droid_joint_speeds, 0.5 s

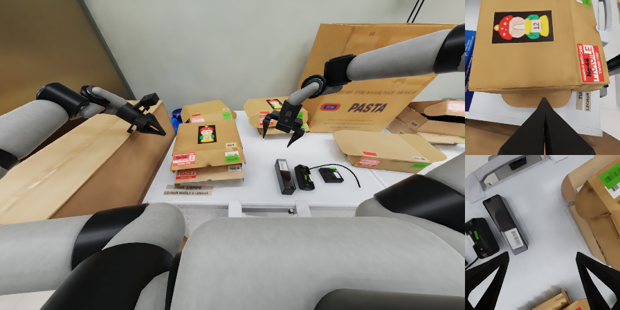R joints 25 149 57 -116 50 -38 -66, 439 -102 180, -17 21 -96, 44 89 12, 89. L joints 34 101 62 -107 52 11 -89, 464 325 193, 7 -63 -77, -99 -11 -1, 0. Torso joints 638. Base. Camera 63 60 488, 70 0 -72, 0 -100 0

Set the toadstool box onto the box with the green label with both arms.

[0.24, 0.28, 0.13, 0.32, 0.95, 0.74, -0.04, 0.00, 0.00, 0.03, -0.02, 0.02, 0.02, -0.03, 0.02, 1.00, 0.000, 0.000, 0.000, 0.000]
